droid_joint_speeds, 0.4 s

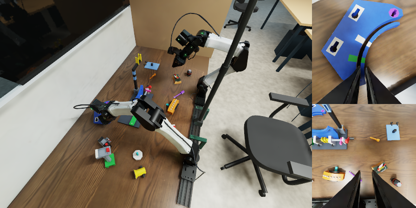R joints -7 56 61 -64 -1 -7, 236 -273 226, 51 -5 -86, 0 -100 6, 25. L joints -7 140 109 -32 12 20, 565 150 14, 42 -25 -87, -50 -87 1, 13. Camera 117 508 782, 19 -59 -79, -95 -31 0

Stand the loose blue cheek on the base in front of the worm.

[0.00, 0.00, 0.00, 0.00, 0.00, 0.00, 0.73, 0.00, -0.01, -0.01, 0.02, -0.01, -0.01, 1.00]
